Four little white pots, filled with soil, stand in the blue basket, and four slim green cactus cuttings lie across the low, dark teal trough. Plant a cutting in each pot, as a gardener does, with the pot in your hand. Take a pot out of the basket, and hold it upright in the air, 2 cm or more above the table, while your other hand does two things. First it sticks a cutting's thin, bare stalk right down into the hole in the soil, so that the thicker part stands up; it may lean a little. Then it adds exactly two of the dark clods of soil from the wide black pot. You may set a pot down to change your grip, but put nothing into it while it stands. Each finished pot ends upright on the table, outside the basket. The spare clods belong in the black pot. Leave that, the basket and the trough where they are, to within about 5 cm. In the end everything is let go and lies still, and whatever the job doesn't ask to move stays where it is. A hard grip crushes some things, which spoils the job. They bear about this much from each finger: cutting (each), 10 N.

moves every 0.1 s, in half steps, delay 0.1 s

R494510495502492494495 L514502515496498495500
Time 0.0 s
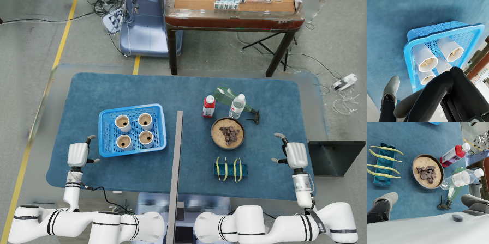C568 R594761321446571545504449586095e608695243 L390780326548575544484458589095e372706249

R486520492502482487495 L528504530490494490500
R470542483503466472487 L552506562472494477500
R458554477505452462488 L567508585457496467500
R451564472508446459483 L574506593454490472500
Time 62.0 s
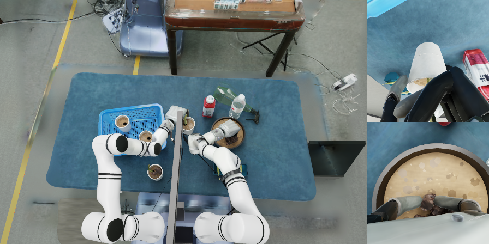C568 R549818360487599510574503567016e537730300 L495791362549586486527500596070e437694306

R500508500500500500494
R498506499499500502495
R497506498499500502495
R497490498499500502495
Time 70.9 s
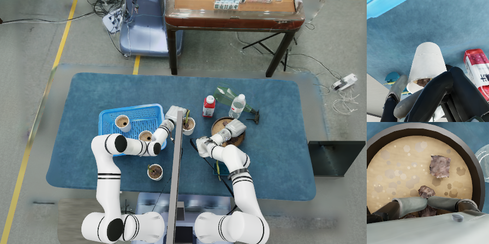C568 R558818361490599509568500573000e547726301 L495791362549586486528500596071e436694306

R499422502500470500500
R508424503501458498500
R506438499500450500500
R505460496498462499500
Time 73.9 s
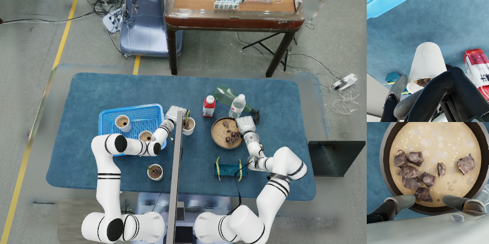C568 R567811359487599498482500598042e586709291 L495791362549586486528500596071e436694306

R499500504499516502506
R499500502499510502505
hold
hold
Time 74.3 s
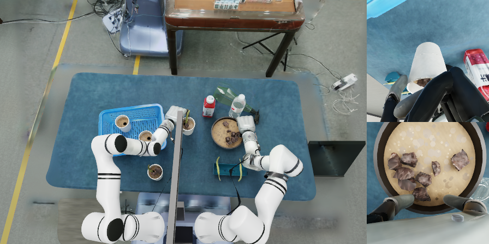C568 R567810360487599499491500600045e583709293 L495791362549586486528500596071e436694306

hold
hold
R498508499
R500512500
R503514500
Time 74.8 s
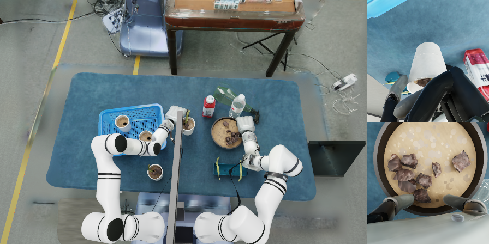C568 R567811360486599498491500600046e583710293 L495791362549586486528500596071e436694306

R504516498
R503518500
R503516500
R506510499
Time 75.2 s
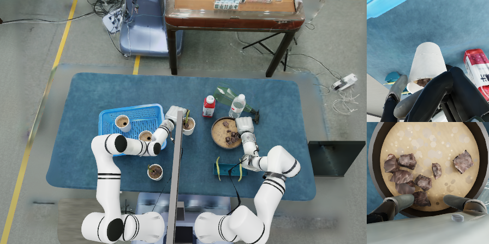C568 R567814360486599499491500600046e583712293 L495791362549586486528500596071e436694306

R504510498
R506514499
R504518498
R500500500500500500500
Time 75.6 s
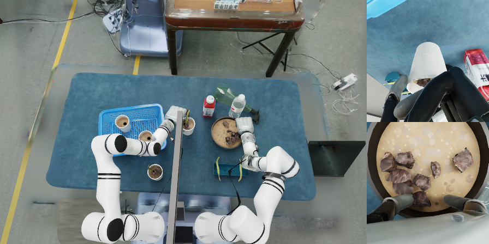C568 R567816360486599499491499600046e582714293 L495791362549586486528500596071e436694306

R500500500
R503500502
R503504500
R503500500
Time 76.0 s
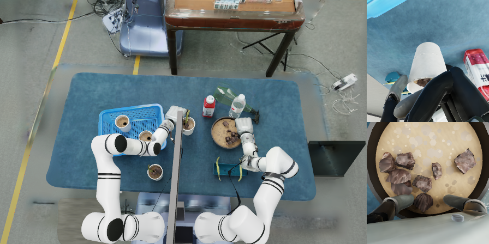C568 R566816360486599499491499600046e582715293 L495791362549586486528500596071e436694306

R507502497500500500473
R509504494500500500473
R508506496498502499473
R506508499500502500489
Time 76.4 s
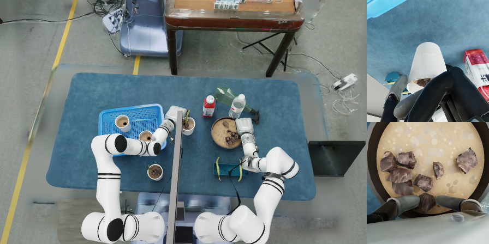C568 R567817360486599499491500600020e582715292 L495791362549586486528500596071e436694306

R504508501500500500487
R504508498500500500493
R504506498
R504504498
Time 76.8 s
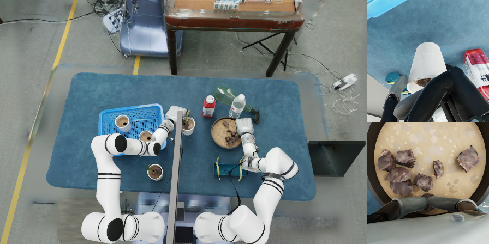C568 R567818360486599499491499600000e582716292 L495791362549586486528500596071e436694306

R503488500
R500470500
R500444503500520500500
R500426503500540500500
